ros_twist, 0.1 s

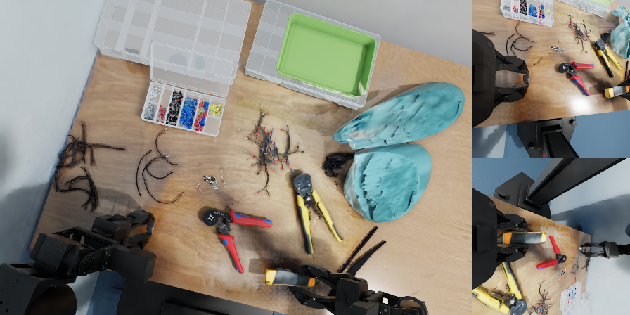R 177 -181 49, -4 72 -69, 99 12 7, 31. L 212 184 46, 19 -37 -91, -98 -1 -20, 28. Camera 293 74 843, 17 -6 -98, 25 -96 10

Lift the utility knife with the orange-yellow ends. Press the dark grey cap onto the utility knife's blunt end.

right_twist: {linear: {x: 0.088, y: 0.079, z: 0.012}, angular: {x: -0.08, y: -0.20, z: -0.04}}
right_gripper: {position: 0.000}
left_twist: {linear: {x: 0.062, y: -0.059, z: 0.022}, angular: {x: 0.01, y: -0.13, z: 0.07}}
left_gripper: {position: 0.000}
